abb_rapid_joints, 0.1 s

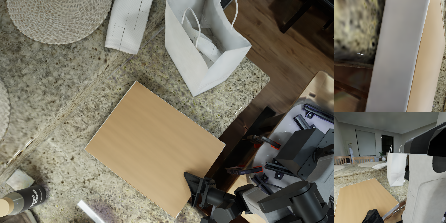R joints 66 140 50 53 37 -67, 294 324 18, 81 32 -49, 44 21 87, 70. Camera 422 309 1066, 8 -11 -99, -78 -63 0
MoveAbsJ [65.7,140.5,50.0,52.9,37.3,-66.5], vmax, fine, tool0;
g_MoveTo 70.0;

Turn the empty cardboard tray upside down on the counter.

MoveAbsJ [68.4,138.7,46.0,53.7,40.2,-63.7], vmax, fine, tool0;
g_MoveTo 69.5;
